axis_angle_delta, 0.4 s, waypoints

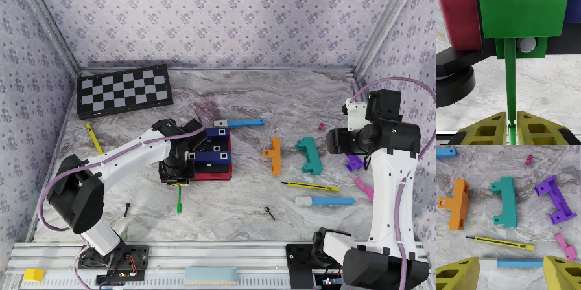R 242 -335 257, 47 1 -88, 2 -100 0, 50. L 197 112 99, -7 1 -100, 3 -100 -1, 5. Camera -170 -2 953, 50 0 -86, 0 -100 0

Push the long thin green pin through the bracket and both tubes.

right position: 0.0 0.0 0.0; rotation: 0.34 -0.93 0.12 0.1; gripper: 5.0
left position: 0.8 -0.3 0.1; rotation: -0.54 -0.28 -0.80 0.9; gripper: 0.0
